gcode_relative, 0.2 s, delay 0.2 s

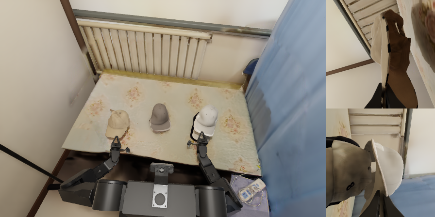R 503 -280 143, 99 -6 15, -15 2 99, 4. L 452 353 93, 99 9 12, 8 37 -92, 4. Camera -118 -3 1204, 62 2 -79, 5 -100 2

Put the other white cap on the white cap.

T1 G91 G1 X-0.4 Y0.1 Z0.1 A0.0 B0.0 C0.0 S0.0
T2 G91 G1 X0.0 Y0.0 Z0.0 A0.0 B0.0 C0.0 S0.0
